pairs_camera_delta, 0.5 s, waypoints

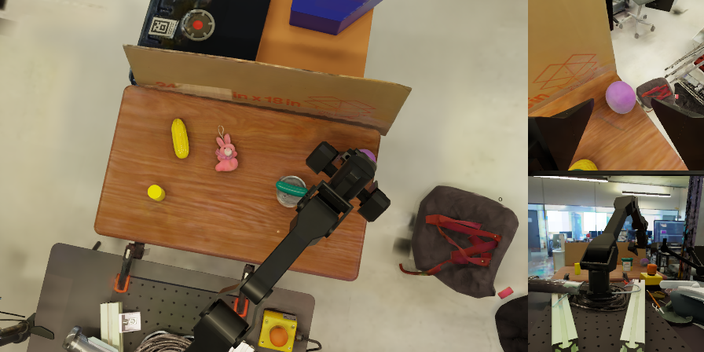R 200 -13 1308, 44 -36 82, 73 68 -9, 86. Camera 1379, 0 -13 -99

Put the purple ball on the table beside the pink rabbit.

position x=+14 y=-10 z=+49 rotation rx=+0.2 ry=-0.2 rz=-0.2
